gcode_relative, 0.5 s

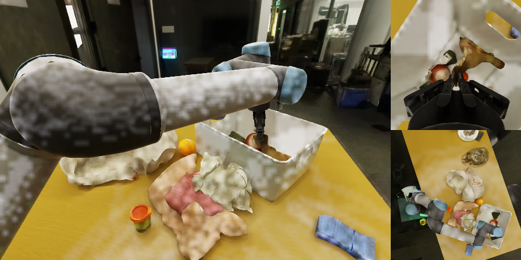R 751 -325 120, 6 -16 -99, -99 -12 -5, 9. Camera 116 -335 470, 81 33 -48, 36 -93 -3

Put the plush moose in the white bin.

G91 G1 X-0.3 Y0.3 Z1.0 A-0.1 B-0.1 C0.0 S0.0
